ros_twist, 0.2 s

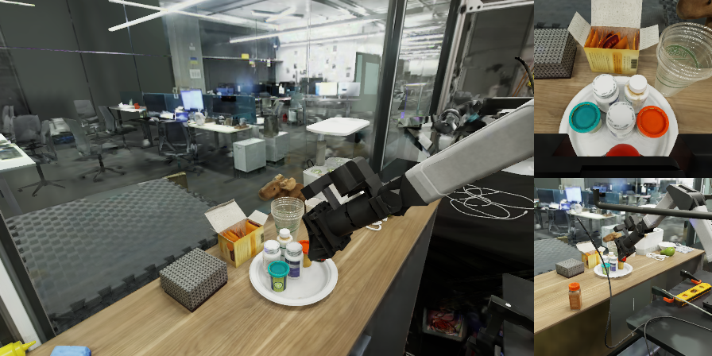R 548 -22 91, 75 5 -66, 6 -100 0, 34. Camera 300 416 472, 63 -69 -36, -75 -66 -2

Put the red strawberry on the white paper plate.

twist: {linear: {x: 0.013, y: -0.029, z: -0.007}, angular: {x: 0.00, y: 0.01, z: -0.04}}
gripper: {position: 0.000}
